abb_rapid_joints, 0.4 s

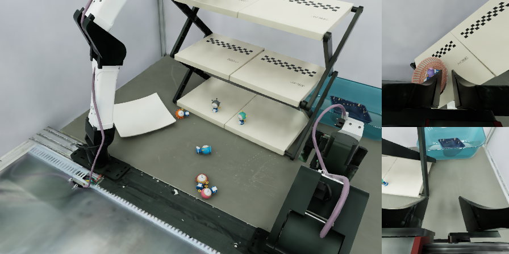R joints -3 49 7 26 -6 4, 296 -303 101, 95 4 -29, 1 -99 -10, 86. L joints -25 106 149 -59 5 24, 423 118 485, 84 -47 -29, -55 -76 -36, 26. Camera -395 -261 700, 65 38 -65, 51 -86 0
T_ROB_R: MoveAbsJ [-3.1,49.0,7.4,25.9,-5.6,4.4], vmax, fine, tool0;
T_ROB_R: g_MoveTo 85.6;
T_ROB_L: MoveAbsJ [-24.9,105.6,148.5,-58.7,4.5,24.0], vmax, fine, tool0;
T_ROB_L: g_MoveTo 25.6;

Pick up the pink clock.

T_ROB_R: MoveAbsJ [-2.7,38.6,14.3,-3.8,-9.9,9.5], vmax, fine, tool0;
T_ROB_R: g_MoveTo 34.6;
T_ROB_L: MoveAbsJ [-25.0,86.0,128.0,-53.5,4.5,23.8], vmax, fine, tool0;
T_ROB_L: g_MoveTo 26.5;
